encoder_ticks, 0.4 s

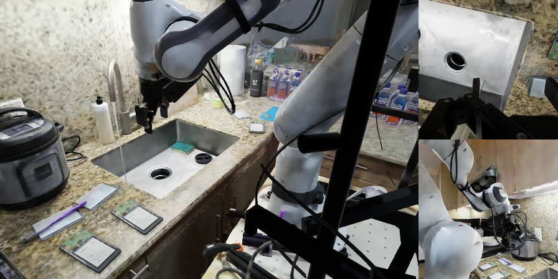R joints 0 -33 18 -155 -7 132 17, 390 77 245, 20 -20 -96, -5 98 -21, 77. Camera -89 639 577, 42 -78 -47, -88 -48 0
2048,1671,2254,279,1968,3553,2243,77

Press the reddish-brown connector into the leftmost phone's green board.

2057,1784,2312,334,1988,3582,2323,66
